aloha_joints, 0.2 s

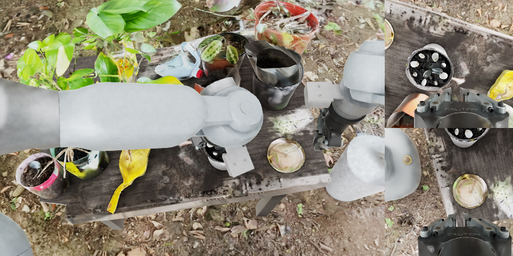R joints -95 -66 41 100 73 -18 -47, 448 -256 187, 0 0 -100, 99 -11 0, 14. L joints 123 74 -94 -103 -6 18 71, 469 18 188, 31 14 -94, -41 91 0, 18. Camera 144 27 882, 46 3 -89, 0 -100 -3
[2.145, 1.294, -1.639, -1.799, -0.106, 0.314, 1.237, 0.17, -1.660, -1.158, 0.709, 1.753, 1.270, -0.306, -0.812, 0.14]

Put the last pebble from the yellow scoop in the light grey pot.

[2.110, 1.290, -1.611, -1.824, -0.136, 0.318, 1.213, 0.18, -1.660, -1.158, 0.709, 1.753, 1.270, -0.306, -0.812, 0.14]
